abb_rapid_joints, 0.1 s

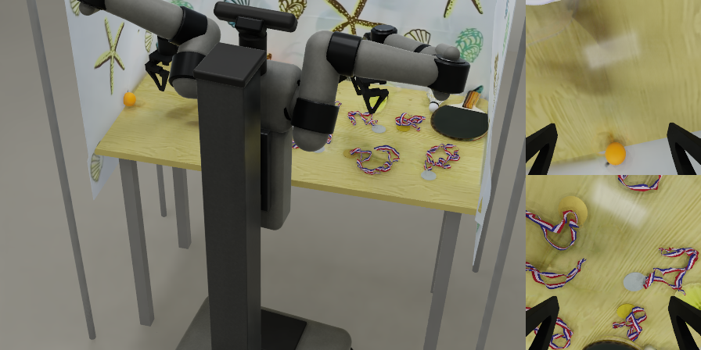R joints -59 73 -60 -132 -14 13 -79, 411 -170 129, 1 0 -100, 82 57 1, 89. L joints -34 127 -41 -142 7 -1 -55, 319 353 133, 0 0 -100, -98 18 0, 89. Torso joints 509. Base. Camera -1447 -580 1332, 74 28 -61, 35 -94 0
T_ROB_R: MoveAbsJ [-58.8,73.5,-60.0,-132.3,-14.3,13.2,-79.1], vmax, fine, tool0;
T_ROB_R: g_MoveTo 89.3;
T_ROB_L: MoveAbsJ [-34.3,126.6,-41.2,-142.3,7.3,-0.6,-55.5], vmax, fine, tool0;
T_ROB_L: g_MoveTo 89.1;
Set_torso [508.9];
Set_base [0.0,0.0,0.0];

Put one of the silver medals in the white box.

Set_base [9.7,-0.6,0.0];
